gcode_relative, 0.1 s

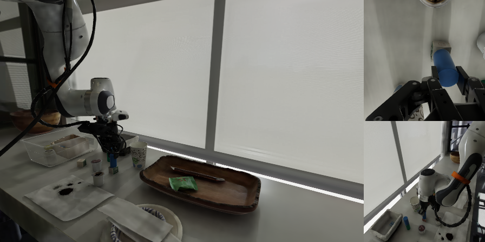R 539 206 86, 13 2 -99, -13 99 0, 29. Camera 0 -457 445, 84 48 -23, 50 -86 4

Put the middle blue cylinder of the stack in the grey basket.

G91 G1 X2.1 Y2.1 Z20.2 A0.0 B0.0 C0.0 S0.0
